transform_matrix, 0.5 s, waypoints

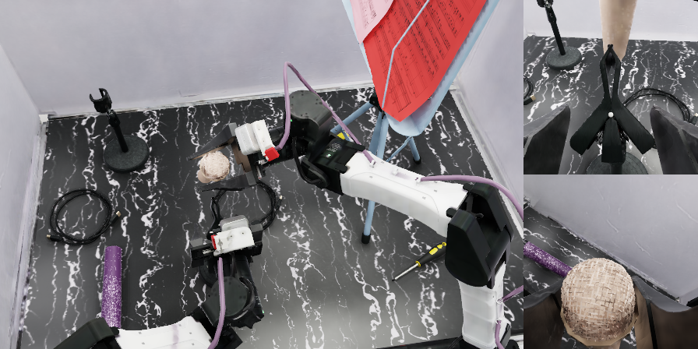R 303 174 321, -25 97 1, 83 21 52, 48. L 266 156 202, 98 15 10, 16 -99 -4, 72. Camera -176 141 991, 56 -8 -82, -14 -99 1
right matrix: -0.505 0.826 -0.250 0.303 -0.142 0.207 0.968 0.174 0.851 0.524 0.013 0.321; gripper: 0.048
left matrix: -0.091 0.157 0.983 0.266 -0.050 -0.987 0.153 0.156 0.995 -0.036 0.098 0.202; gripper: 0.072

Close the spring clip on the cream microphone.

right matrix: -0.505 0.826 -0.250 0.303 -0.142 0.206 0.968 0.174 0.851 0.525 0.013 0.322; gripper: 0.006
left matrix: -0.094 0.140 0.986 0.266 -0.030 -0.990 0.138 0.154 0.995 -0.016 0.097 0.202; gripper: 0.064
